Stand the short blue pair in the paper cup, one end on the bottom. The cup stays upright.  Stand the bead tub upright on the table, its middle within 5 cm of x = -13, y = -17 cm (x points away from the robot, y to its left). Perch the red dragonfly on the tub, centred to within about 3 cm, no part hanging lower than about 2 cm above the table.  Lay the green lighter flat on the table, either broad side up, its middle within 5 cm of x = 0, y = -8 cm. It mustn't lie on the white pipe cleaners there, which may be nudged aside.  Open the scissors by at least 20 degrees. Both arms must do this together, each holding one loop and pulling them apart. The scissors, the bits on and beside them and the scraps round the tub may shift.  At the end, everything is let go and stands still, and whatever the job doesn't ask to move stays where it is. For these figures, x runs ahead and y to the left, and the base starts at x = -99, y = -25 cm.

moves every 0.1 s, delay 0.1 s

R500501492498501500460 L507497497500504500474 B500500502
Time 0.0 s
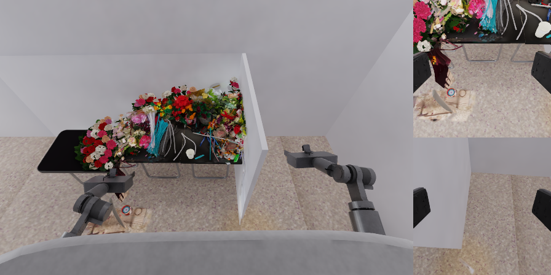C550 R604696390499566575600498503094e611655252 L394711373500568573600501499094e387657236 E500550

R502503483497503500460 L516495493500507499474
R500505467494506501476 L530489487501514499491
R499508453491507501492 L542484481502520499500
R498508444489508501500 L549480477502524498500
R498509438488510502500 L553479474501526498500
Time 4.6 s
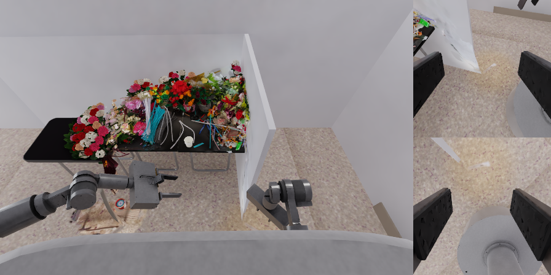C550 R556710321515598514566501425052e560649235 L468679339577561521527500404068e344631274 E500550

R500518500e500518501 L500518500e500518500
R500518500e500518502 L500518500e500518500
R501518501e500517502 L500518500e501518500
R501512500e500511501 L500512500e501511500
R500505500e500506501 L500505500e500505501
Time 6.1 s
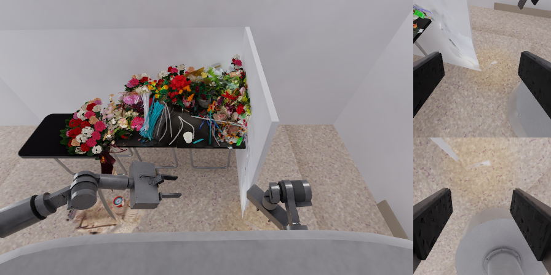C550 R555711319515598514565501424052e558649233 L466680337577561521526501403068e342631273 E500550

R500502501e498507502 L500503500e499505502
R500503500e499505501 L500504500e500505501
R501503500e500503501 L500503500e500503501
R501503500e500504501 L500503500e500504501
R500503500e499505502 L500503500e500505501
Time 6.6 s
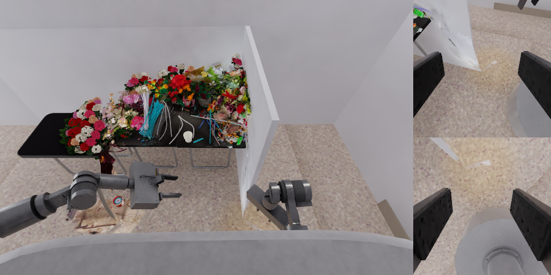C550 R555711319515598514565501424052e558649233 L466680337577561521526501404068e342631273 E500550

R500503500e498506502 L500503500e500505502
R500503501e498506502 L500503500e499505502
R501504501e500505502 L501504500e501505501
Re500502501 Le500502501
Re499502501 Le500502501
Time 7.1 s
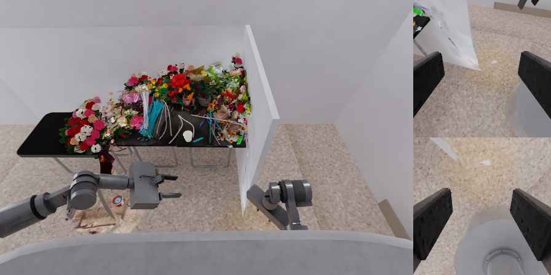C550 R558712319515598514566501425052e562650234 L470681336576561522528500404068e346632271 E500550

Re499502501 Le500502501
Re499502501 Le500502501
Re499502501 Le500502501
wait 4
B504503499
B508506499
B512509498
B515511497
B516511497
B516512497
B516512497
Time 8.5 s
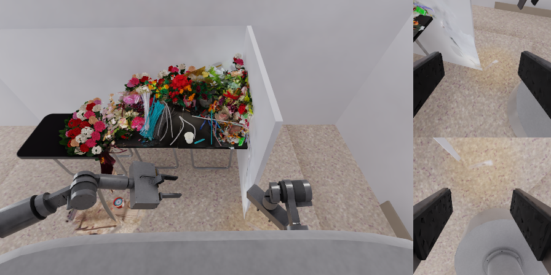C550 R557710318515598514566501425052e561648232 L469679335576561522528500404068e345630269 E500550

B515512496
B515512496
B515511496
B516511496
B516511497
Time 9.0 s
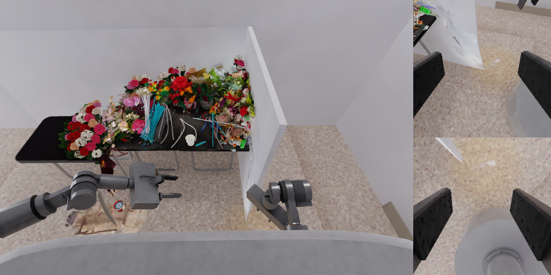C550 R555710321515598514565501424052e558649236 L467679339577561521526500404068e342630275 E500550

B516512497
B516512497
B515512496
B515512496
B515512496
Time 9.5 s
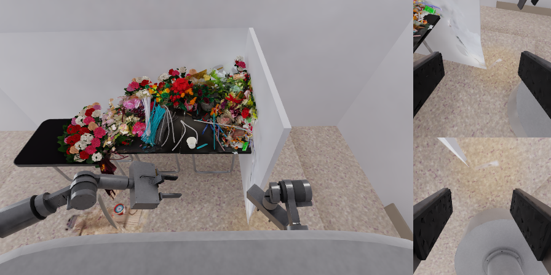C550 R552711322515598514566501425052e556649236 L463680339576561522527500404068e339631274 E500550

B516512496
B516512497
B516512497
B516511496
B515511496
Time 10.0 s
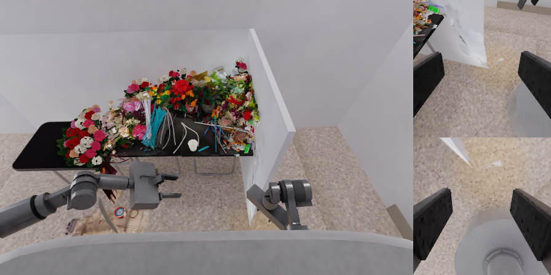C549 R555709322515598514566501425052e559648236 L467678339577561522527500404068e343630274 E500550

B515511496
B515512496
B516512497
B516512497
B516512497
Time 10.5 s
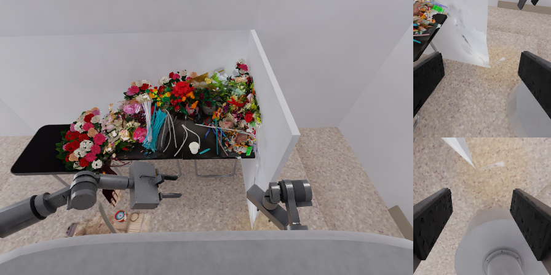C551 R557714322515598514566501425052e561652237 L469683340576561522527500404068e345634274 E500550

B516512496
B515512496
B515512496
B515512496
B516511497
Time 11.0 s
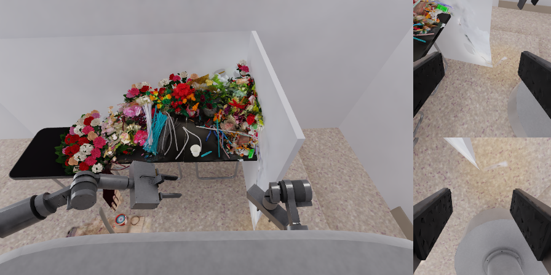C549 R557712325515598514567501426052e562650239 L468681341576561523528500404068e345632274 E500550

B516511497
B516511496
B516512496
B515512496
B515512496
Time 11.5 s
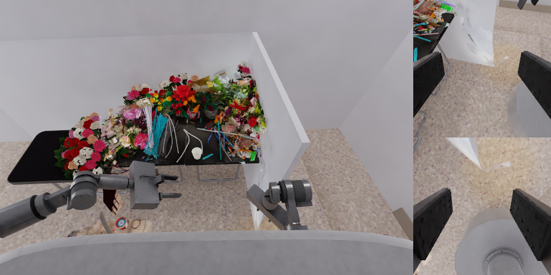C550 R561714317515598514565501424052e564652231 L472683335577561521527500404068e348634270 E500550

B515512497
B516512497
B516512497
B516512496
B516512496
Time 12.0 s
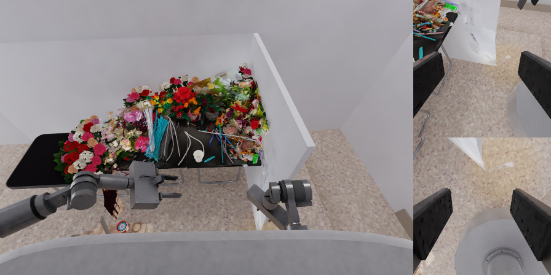C550 R559712321515598514566501425052e562650235 L470681339577561522527500404068e346632274 E500550

B515512496
B515512496
B515511497
B516511497
B516511497
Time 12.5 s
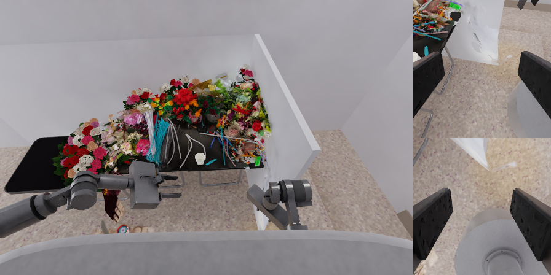C549 R554709324515598514566501425052e558647238 L465678341576561522527500404068e342629276 E500550

B516512496
B516512496
B515512496
B515512496
B515512497
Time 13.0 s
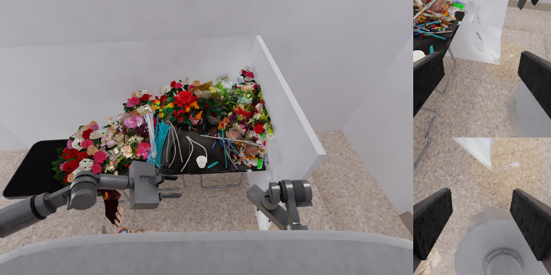C550 R555715320515598514566501425052e560653235 L467684337576561522528500404068e343635271 E500550

B515512497
B516512497
B516512496
B516512496
B516512496
